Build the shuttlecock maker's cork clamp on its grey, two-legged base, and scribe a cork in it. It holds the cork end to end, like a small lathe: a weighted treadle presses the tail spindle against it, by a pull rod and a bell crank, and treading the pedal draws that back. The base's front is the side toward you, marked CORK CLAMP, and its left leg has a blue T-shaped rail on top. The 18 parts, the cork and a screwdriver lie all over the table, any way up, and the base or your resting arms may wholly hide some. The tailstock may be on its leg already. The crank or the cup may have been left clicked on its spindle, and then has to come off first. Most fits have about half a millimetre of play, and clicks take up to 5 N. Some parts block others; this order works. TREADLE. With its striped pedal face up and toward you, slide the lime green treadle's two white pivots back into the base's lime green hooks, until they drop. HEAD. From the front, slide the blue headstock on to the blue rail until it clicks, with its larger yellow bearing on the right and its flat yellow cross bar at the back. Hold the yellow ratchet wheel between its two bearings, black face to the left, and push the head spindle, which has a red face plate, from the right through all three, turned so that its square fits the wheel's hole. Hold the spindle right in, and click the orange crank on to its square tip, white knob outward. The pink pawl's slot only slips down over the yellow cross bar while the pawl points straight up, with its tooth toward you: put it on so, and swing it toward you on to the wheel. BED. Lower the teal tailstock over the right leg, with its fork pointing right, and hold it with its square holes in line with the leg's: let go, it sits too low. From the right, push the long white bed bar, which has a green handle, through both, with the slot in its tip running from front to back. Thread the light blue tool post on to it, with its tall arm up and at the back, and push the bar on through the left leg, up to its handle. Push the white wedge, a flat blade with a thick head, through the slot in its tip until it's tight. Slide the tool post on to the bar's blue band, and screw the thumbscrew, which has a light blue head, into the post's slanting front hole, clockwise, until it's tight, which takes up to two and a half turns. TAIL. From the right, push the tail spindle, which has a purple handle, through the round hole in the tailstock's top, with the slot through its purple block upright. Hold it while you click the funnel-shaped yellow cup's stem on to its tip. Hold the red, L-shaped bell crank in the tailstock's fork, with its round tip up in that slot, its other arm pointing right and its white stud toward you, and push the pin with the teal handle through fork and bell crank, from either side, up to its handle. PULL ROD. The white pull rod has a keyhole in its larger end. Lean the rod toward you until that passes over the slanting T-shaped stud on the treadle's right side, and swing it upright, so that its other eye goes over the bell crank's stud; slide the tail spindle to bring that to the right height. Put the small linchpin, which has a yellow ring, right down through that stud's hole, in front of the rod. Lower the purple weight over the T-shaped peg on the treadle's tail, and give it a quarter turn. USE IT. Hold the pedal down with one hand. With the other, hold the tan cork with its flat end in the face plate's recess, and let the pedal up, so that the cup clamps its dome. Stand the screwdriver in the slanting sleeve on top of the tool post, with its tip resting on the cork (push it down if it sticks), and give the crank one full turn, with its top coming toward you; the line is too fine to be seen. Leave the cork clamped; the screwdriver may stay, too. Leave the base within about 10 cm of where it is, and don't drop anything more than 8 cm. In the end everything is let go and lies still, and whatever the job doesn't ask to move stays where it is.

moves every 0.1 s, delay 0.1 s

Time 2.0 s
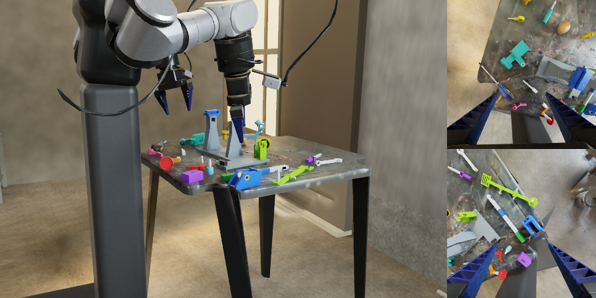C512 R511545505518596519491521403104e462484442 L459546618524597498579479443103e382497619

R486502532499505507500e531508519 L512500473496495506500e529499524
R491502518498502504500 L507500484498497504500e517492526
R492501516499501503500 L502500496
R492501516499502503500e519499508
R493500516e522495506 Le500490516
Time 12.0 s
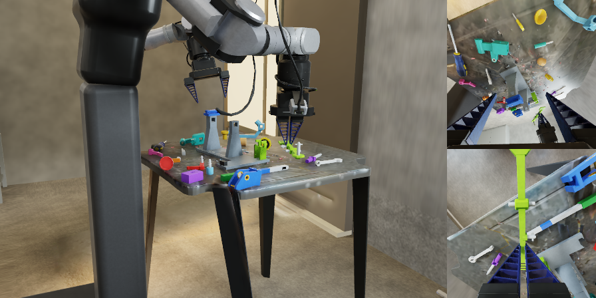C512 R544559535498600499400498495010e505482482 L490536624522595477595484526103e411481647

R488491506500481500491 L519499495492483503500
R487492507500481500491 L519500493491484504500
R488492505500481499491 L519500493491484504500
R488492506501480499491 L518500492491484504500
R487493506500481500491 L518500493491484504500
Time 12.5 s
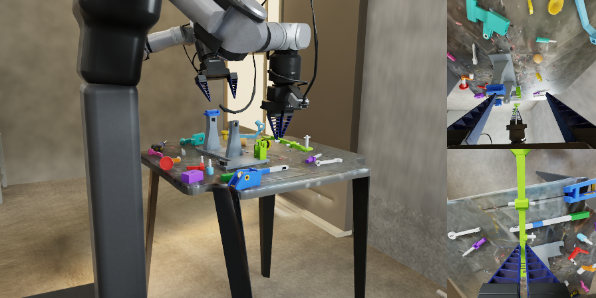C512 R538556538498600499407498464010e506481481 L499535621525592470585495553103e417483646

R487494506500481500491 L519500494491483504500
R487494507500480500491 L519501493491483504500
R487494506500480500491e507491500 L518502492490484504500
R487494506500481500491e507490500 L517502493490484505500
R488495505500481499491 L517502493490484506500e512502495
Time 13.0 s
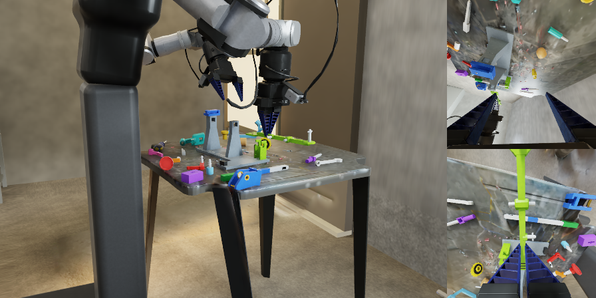C512 R530554541498600499428498431010e508479481 L509535616528588461562514577103e424486641

R487496507500481500491 L517502492490485506500
R487496506500480500491 L515504491490485506500
R487496507500480500491 L515504490490485506500
R486497506500481500491 L515504492490485506500
R486497507501481500491e506492503 L516504492490485507500
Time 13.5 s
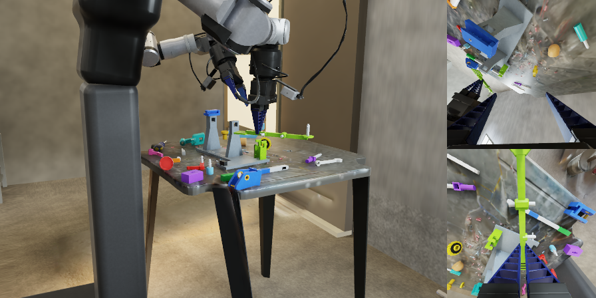C512 R524552544498600499457498410010e509477483 L517537611530583453536535586103e429488637

R486498506500480500491e506492504 L515505492490485508500
R489498506500480499491 L514505491490486507500
R487499507500481500491 L513506491490486507500
R487499506500481500491 L512506491489486508500
R488500506500480500491 L512506491489486508500
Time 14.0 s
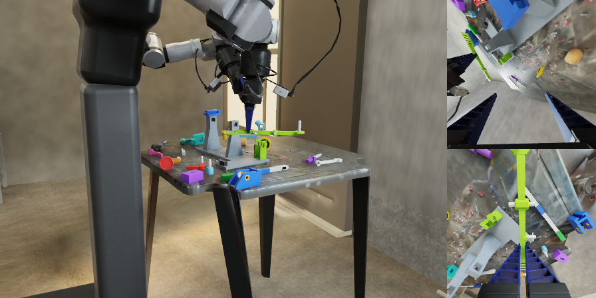C512 R517552547499600499491499400010e511475486 L524539606532578447507554584103e435490632

R488501506500480500491 L511507491489486509500
R488502506500481500491 L510508490489487509500
R489502506501481500491e504495507 L510509491490487509500
R490504505501481499491e504495507 L508510491489487509500
R492505504500481499491 L507510490489487509500
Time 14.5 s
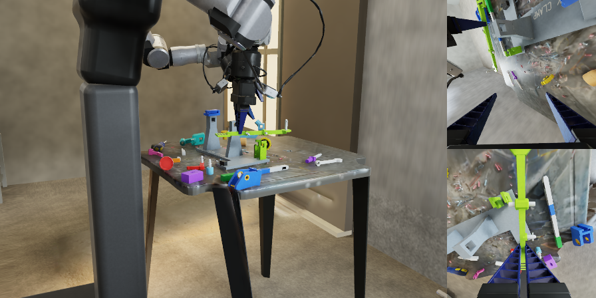C512 R511554550499600499527499404010e511475489 L529543601534572440477568569103e439491627

R492508504500480500491 L504511490489487510500
R495510505500481500491 L503511489489488510500
R498514502500486499491 L501513490489488510500
R501514501500492499491 L499513490489490509500
R501511500499496500491 L498510494493493507500
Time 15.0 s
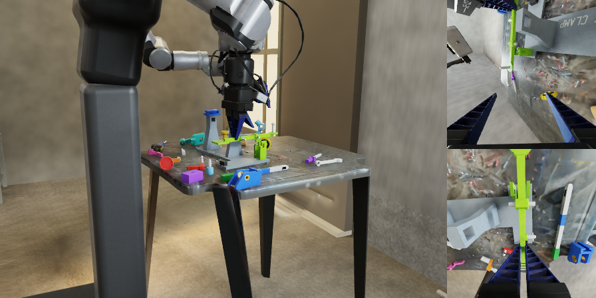C512 R508559552500600499554500416010e511475493 L531548596536567435453573549103e441492623

R501508500 L496509496495495505500
R501506500 L496508497496496504500
R501505499 L494508497496496504500
R500504500 L496506497497497503500
R501504500 L496505497497498502500e496500504
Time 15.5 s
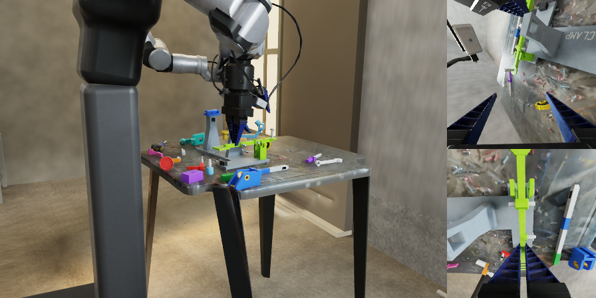C512 R508563552500600499557499418010e510476494 L530552594536564432442572537103e441494621

R501504500 L497505497497498502500e496500505
R501504500 L494508499498498503500
R500503500 L495507497498497503500
L497504498499498502500
L499502499
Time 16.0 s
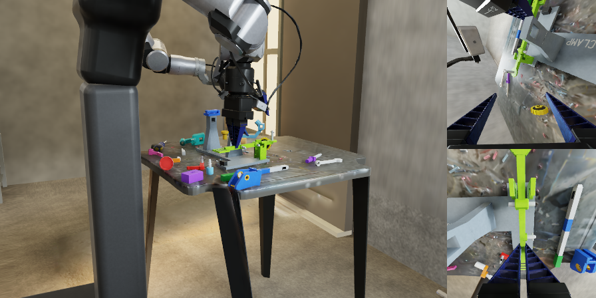C512 R508565553500600498557499418010e510477494 L528554593537562431438572531103e439494622

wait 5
R500500499
hold
hold
hold
hold
R503500501501500500491
R506500503
R506500504
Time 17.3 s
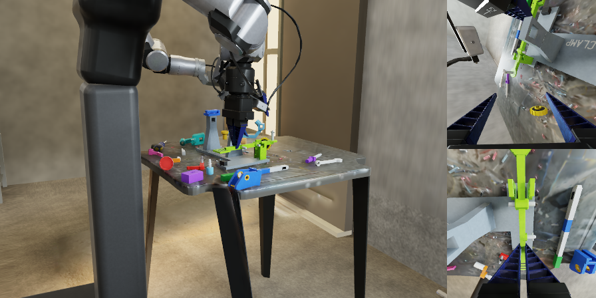C512 R509565553500600499557499418010e510477494 L528554592537562431437572531103e439494621

R506500505
R506500504
R506499504
R507499505
R506499504
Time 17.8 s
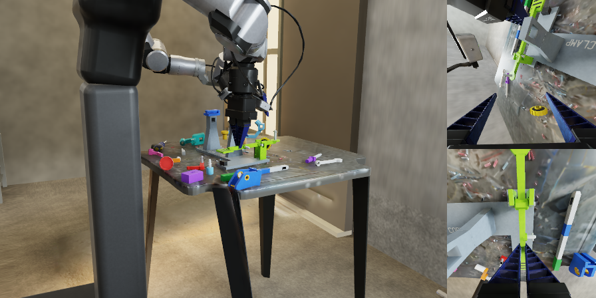C512 R511565554499600499557500418010e510476496 L528554592537562431437572531103e439494621

R503500502
hold
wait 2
R501503501502500497491
R501506501504500495491
R500507501504500496491
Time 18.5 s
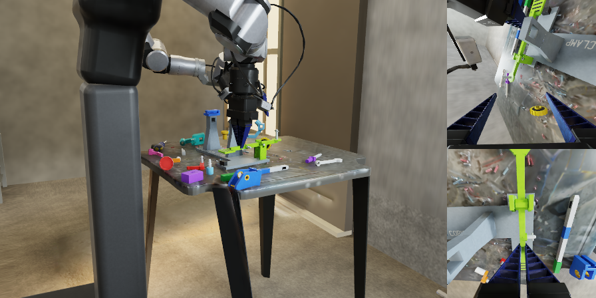C512 R512566555502600501557500418010e510477495 L528554592537562431437572531103e439494621

R500506500503500496491
R500506500503500495491
R500506500504500495491
R500505500503500496491
R500502500
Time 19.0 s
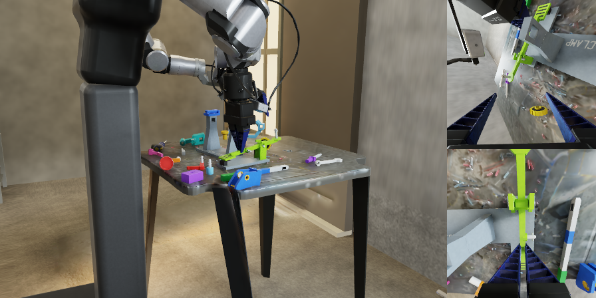C512 R512569555510599507557500418010e509479491 L528554592537562431437572531103e439494621

hold
hold
hold
R500500500500500500514
R500500500500500500510
R500500500500500500507
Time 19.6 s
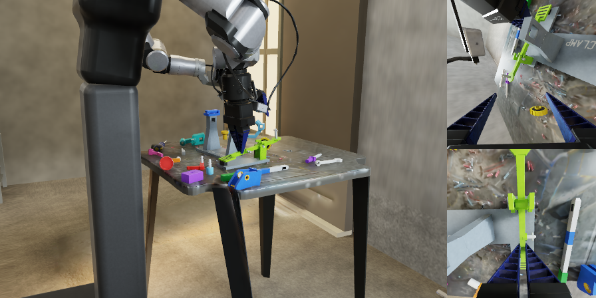C512 R512569555512599507557500418011e508479491 L528554592537562431437572531103e439494621

hold
hold
hold
R498490499 L506488503502503495488
R497479498 L513475507505506489488
R497470498501500500507 L510470506506507485480
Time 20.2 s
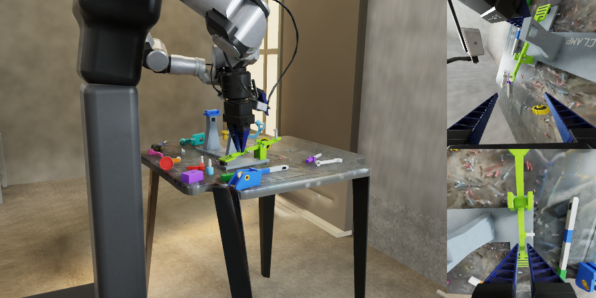C512 R512567554512599507557499418019e509478490 L529552593537562431442574535096e439494622

R497467496501500500507 L501474503507507484486
R499471485500499500518 L492482500506506486486
R501476475499499501514 L490486499506505487492
R502481472499500501508 L490489498505505489500
R502488471500500501515e498494471 L489490498505505490487
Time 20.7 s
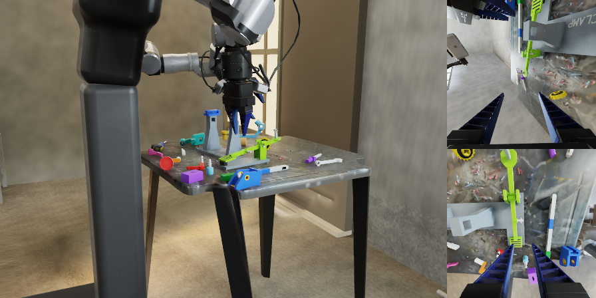C512 R512553547511599507557500418038e512471481 L529541594545559433467581549073e431497624

R502493467499500502515e495495468 L488490498505504490487
R503495464499500502508 L486490497506504489492
R502497479 L491494499503502494500
R501500479 L490496499503502494493
R503502472499499501500 L487494497505504491493
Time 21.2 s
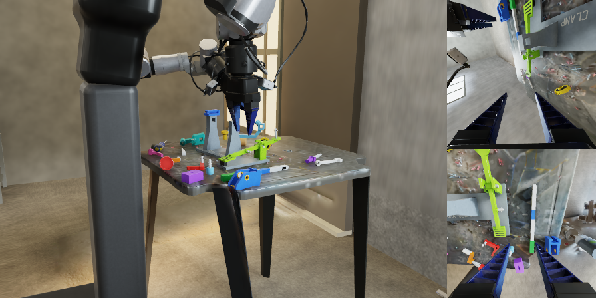C512 R513550532509599506557500418052e511467467 L523537592549557434484580557059e422499623

R505503463498500502500 L483494495506505490500
R502501480 L490495497503502494500
R502505479 L489496497503502494493
R503509473500500501500 L485495496506504491493
R505512464 L481495495506504490500
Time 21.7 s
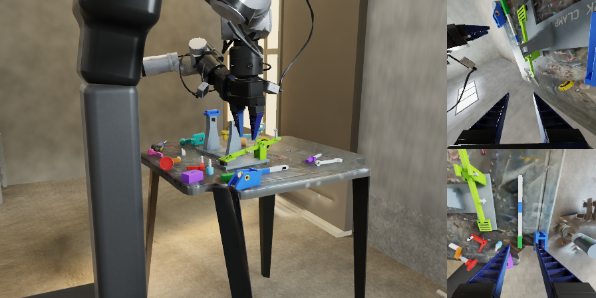C512 R515551521508600506557500418052e508462457 L518535591553555436498577564051e414501622

R503507480 L489497497503502494500
R503514483499500502500 L487498497504502495500
R504523482 L482496495506504491500
R504528475498501502500e489510492 L479497494507504490500
R502516485e492509496 L475497493508504489500
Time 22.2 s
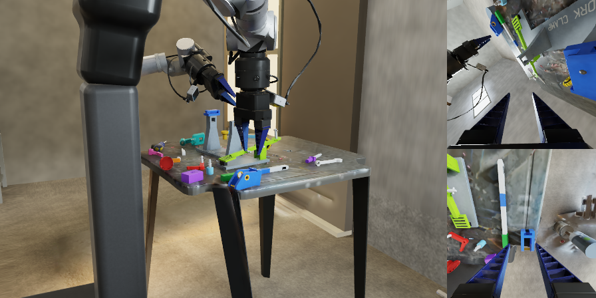C512 R518560507506600505557501418052e504460450 L509533588557553437515568572048e401502619

R501505496 L470498491510505487500
L466500489510506486500
L465501488510506486500
L464504488510505487500
L464505487510504488500
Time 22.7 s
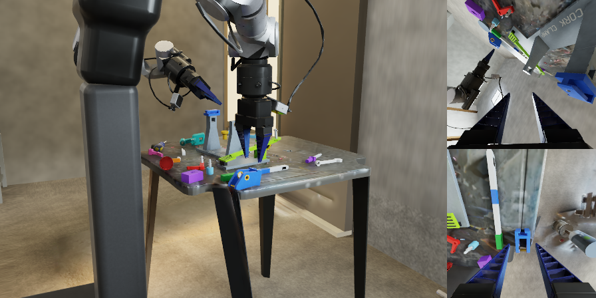C512 R518562505505600504557500418052e502462449 L493533584564549441538546580048e383499612

L477504491506502493500
L478505491505502493500
L475507490508504490500
L474509490506503493500
L481509492505501495500
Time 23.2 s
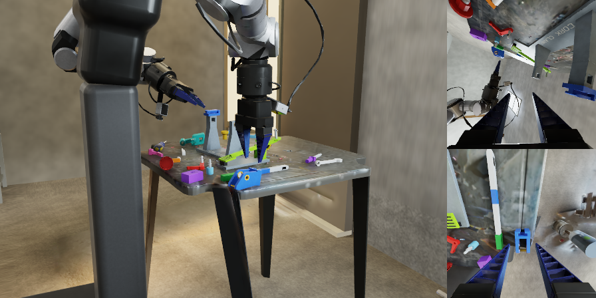C512 R518562505505600504557500418052e502462449 L481535579568546443550527582048e369493604

L484510494504501496500
L486509494502501497500
L490508496502500498500
L492506496502500498500
L493504497501500498500
